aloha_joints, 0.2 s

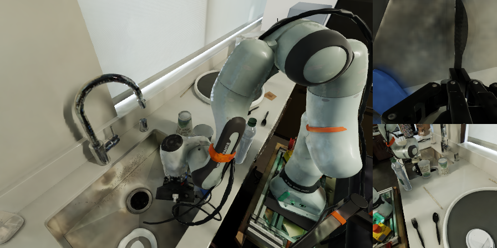R joints 22 21 12 -140 -16 158 110, 371 281 67, -3 -3 -100, 88 47 -4, 9. Camera 138 558 824, 42 -59 -68, -81 -58 0
[0.386, 0.361, 0.217, -2.450, -0.278, 2.751, 1.920, 0.10]

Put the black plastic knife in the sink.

[0.422, 0.444, 0.181, -2.407, -0.310, 2.817, 1.960, 0.00]
